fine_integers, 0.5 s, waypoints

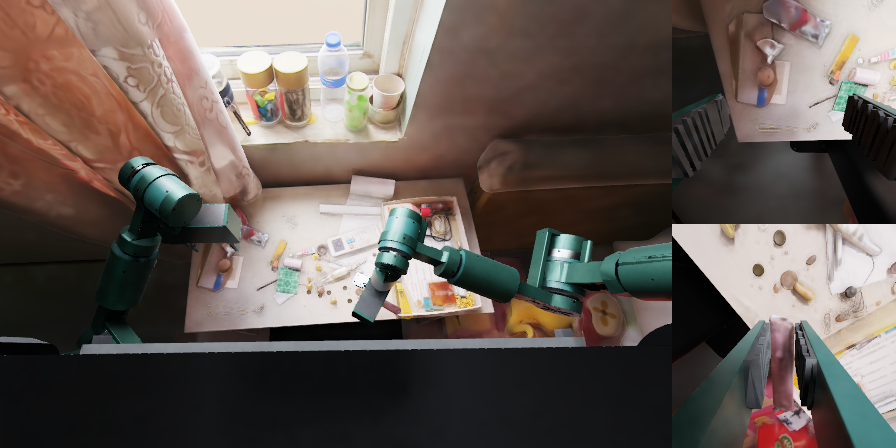R 180 -91 81, -1 -1 -100, 86 -51 0, 17. L 280 261 183, -1 1 -100, 1 -100 -1, 80. Base. Head 0 68. Camera 60 -2 856, 37 0 -93, -1 -100 0
17978,-9089,8097,27284,15447,-168,1703,27999,26066,18258,-31350,-106,101,8000,0,0,0,-4,11870

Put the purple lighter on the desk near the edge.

14743,-630,7193,22091,22287,-171,1179,27998,26069,18248,-31346,-100,106,8000,-4,0,5,-2,11857
